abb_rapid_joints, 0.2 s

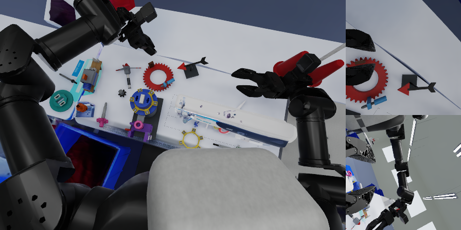R joints 149 -146 -156 -79 -56 26 91, 418 -91 340, -23 94 25, 87 31 -38, 53. L joints -84 50 -94 -75 53 41 -37, 586 261 139, 26 -39 -88, -83 -56 1, 26. Camera 149 58 863, 20 5 -98, 24 -97 0
T_ROB_R: MoveAbsJ [148.8,-145.7,-155.9,-78.9,-55.6,26.3,91.0], vmax, fine, tool0;
T_ROB_R: g_MoveTo 53.1;
T_ROB_L: MoveAbsJ [-83.6,49.8,-94.3,-75.3,53.1,40.9,-37.4], vmax, fine, tool0;
T_ROB_L: g_MoveTo 26.4;

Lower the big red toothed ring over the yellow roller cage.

T_ROB_R: g_MoveTo 53.5;
T_ROB_L: MoveAbsJ [-81.1,47.7,-91.5,-75.7,56.0,51.1,-30.3], vmax, fine, tool0;
T_ROB_L: g_MoveTo 27.4;
